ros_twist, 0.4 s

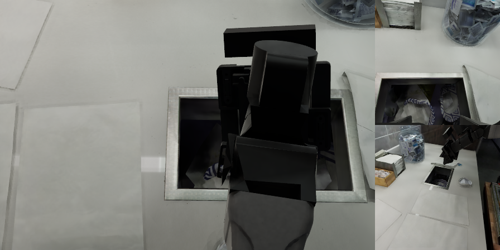R 479 -61 129, 74 -13 -66, -1 -98 19, 73. Camera 151 28 754, 45 4 -89, 8 -100 0

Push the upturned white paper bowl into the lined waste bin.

twist: {linear: {x: -0.040, y: -0.001, z: 0.032}, angular: {x: 0.22, y: 0.13, z: -0.12}}
gripper: {position: 0.073}
